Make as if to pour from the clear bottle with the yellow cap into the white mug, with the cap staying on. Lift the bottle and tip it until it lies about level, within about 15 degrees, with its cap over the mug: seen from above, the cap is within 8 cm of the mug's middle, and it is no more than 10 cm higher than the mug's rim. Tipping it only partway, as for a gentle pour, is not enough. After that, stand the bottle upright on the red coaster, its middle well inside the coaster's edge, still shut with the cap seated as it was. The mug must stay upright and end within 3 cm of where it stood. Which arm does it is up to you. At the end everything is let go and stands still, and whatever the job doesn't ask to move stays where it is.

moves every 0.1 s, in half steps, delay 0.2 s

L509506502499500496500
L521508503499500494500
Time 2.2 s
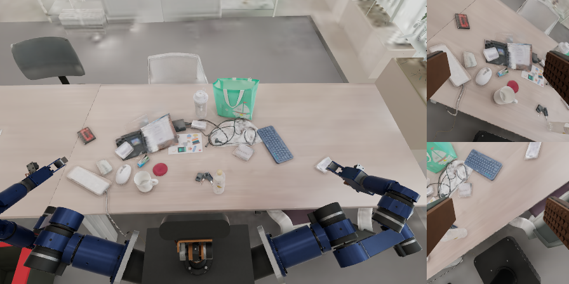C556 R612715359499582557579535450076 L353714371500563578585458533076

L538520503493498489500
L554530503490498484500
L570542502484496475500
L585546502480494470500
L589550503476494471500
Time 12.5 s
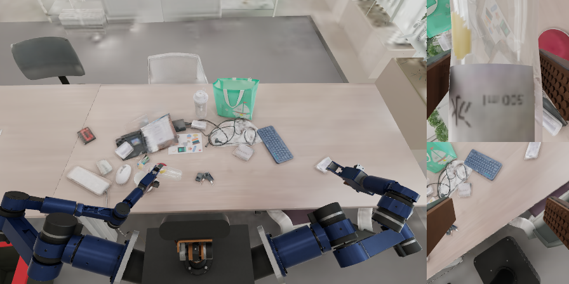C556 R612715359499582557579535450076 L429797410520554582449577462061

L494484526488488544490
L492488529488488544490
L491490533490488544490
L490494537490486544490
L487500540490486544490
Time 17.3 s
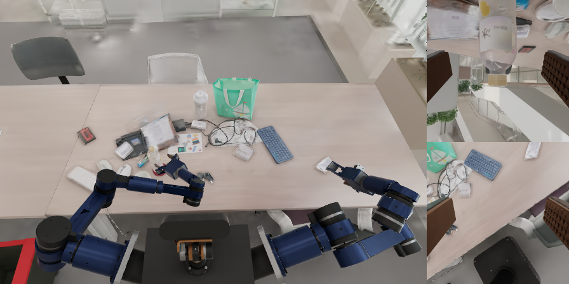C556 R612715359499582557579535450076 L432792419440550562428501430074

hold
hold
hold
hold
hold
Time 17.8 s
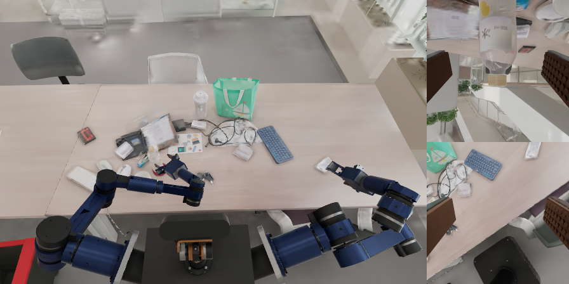C556 R612715359499582557579535450076 L432792419440550562428501430074

hold
hold
hold
hold
hold
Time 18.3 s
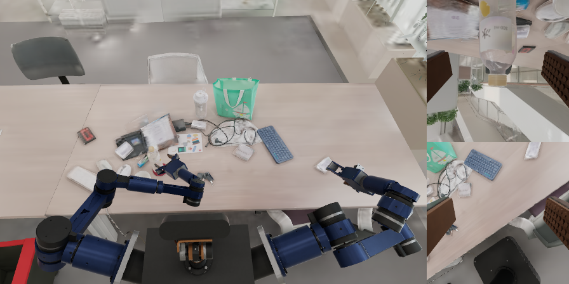C556 R612715359499582557579535450076 L432792419440550562428501430074

done
